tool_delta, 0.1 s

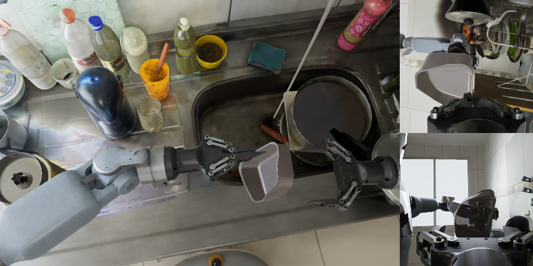R 207 682 144, -99 -15 -7, -8 4 100, 103. L 122 655 187, 99 -10 10, -9 13 99, 2. Camera 1112, 0 95 33, 100 0 0

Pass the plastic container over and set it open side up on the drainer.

R471514495498489505501 L515508481491509496498
